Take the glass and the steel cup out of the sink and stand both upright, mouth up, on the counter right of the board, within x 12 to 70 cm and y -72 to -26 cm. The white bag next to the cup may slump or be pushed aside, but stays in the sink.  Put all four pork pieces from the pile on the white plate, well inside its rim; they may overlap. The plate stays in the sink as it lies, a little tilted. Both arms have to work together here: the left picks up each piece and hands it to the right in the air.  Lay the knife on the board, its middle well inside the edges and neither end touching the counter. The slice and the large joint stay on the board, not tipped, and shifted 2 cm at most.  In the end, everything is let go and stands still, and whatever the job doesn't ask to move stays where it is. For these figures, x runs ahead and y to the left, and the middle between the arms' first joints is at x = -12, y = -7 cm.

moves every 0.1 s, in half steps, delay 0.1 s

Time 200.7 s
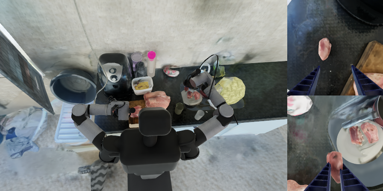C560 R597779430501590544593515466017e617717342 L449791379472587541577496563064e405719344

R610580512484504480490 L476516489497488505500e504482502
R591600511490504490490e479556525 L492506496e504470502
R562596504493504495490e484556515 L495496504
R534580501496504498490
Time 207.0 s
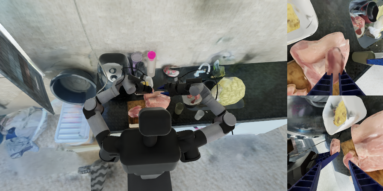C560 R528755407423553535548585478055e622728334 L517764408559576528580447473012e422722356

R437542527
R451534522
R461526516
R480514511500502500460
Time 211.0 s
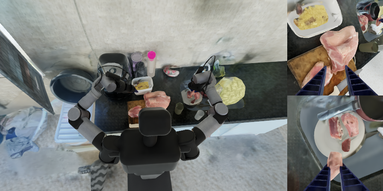C560 R610790424508596526593502464018e613723347 L486754404559575528580447473039e402719341

R525574506e489542509
R509538505e492528506
R502514499
hold
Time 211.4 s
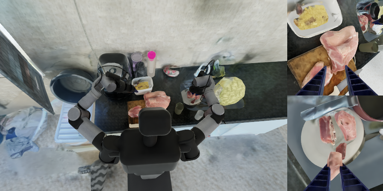C560 R614802425509597524593501464018e612730348 L486754404559575528580447473039e402719341

hold
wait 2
R483526501
R464552500
R456574499
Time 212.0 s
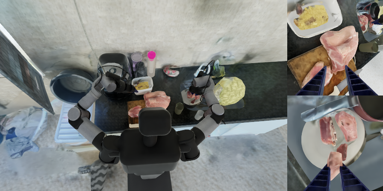C560 R612805425509597524593501463018e611731348 L486754404559575528580447473039e402719341

R463576502
R481572505
R498566510
R507550505
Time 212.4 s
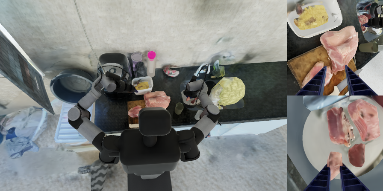C560 R606820427509597524593501464018e608738350 L486754404559575528580447473039e402719341

R502538499
R502520499499500498521
R499508498499500498521
R502500499500500500517
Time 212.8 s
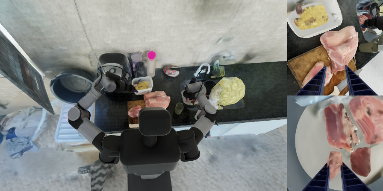C560 R607826427509597524593500463028e605741351 L486754404559575528580447473039e402719341

R500500500
hold
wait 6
R497468493
R493434485
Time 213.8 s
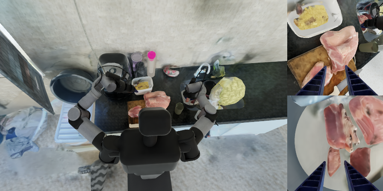C560 R607825426509597524593500463038e606740351 L486754404559575528580447473039e402719341

R489404483
R481394479
R480380478
R477372475
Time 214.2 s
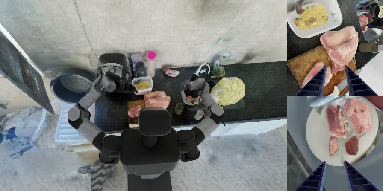C560 R605807422509597523593500463038e612732347 L486754404559575528580447473039e402719341

R481394482
R484422490
R492462493
R497484500
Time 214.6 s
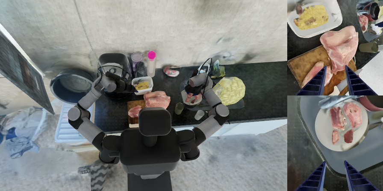C560 R601787418509597524593500463038e615724345 L486754404559575528580447473039e402719341

hold
hold
hold
hold
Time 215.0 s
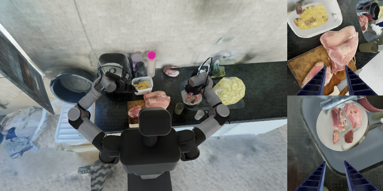C560 R601787418509597524593500464038e615723344 L486754404559575528580447473039e402719341

hold
hold
hold
hold
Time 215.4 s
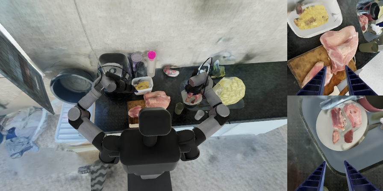C560 R601787418509597524593500463038e615723344 L486754404559575528580447473039e402719341

hold
hold
hold
hold
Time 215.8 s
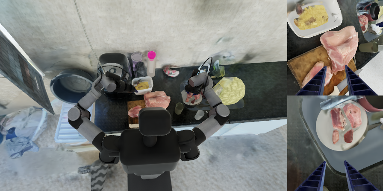C560 R601787418509597524593500463038e615723344 L486754404559575528580447473039e402719341

hold
hold
hold
hold
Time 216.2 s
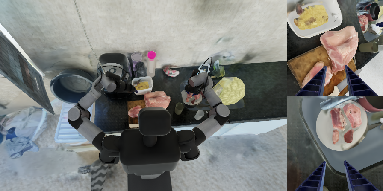C560 R601787418509597524593500463038e615723344 L486754404559575528580447473039e402719341

done
